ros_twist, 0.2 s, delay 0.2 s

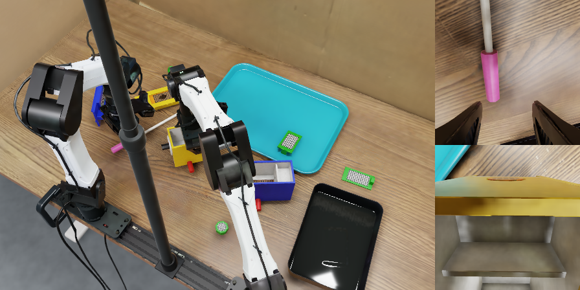R 297 126 78, 2 0 -100, -70 -72 -1, 70. L 213 313 73, -14 -1 -99, -35 -94 6, 45. Camera -259 -285 1067, 48 29 -83, 51 -86 -1

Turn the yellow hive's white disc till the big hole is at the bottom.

right_twist: {linear: {x: -0.021, y: -0.036, z: 0.032}, angular: {x: 0.33, y: 0.32, z: -0.03}}
right_gripper: {position: 0.029}
left_twist: {linear: {x: -0.026, y: -0.089, z: 0.117}, angular: {x: -0.50, y: -0.46, z: 0.20}}
left_gripper: {position: 0.051}
